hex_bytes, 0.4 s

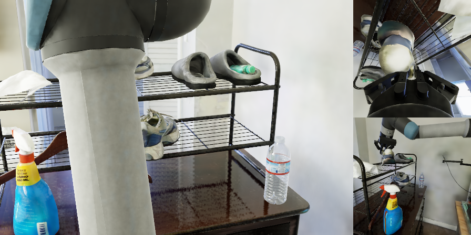R -222 167 1059, 25 75 62, -87 -11 48, 14. Camera 588, 0 32 95, 100 0 0

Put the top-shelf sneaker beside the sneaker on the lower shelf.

800803807800800800FFF
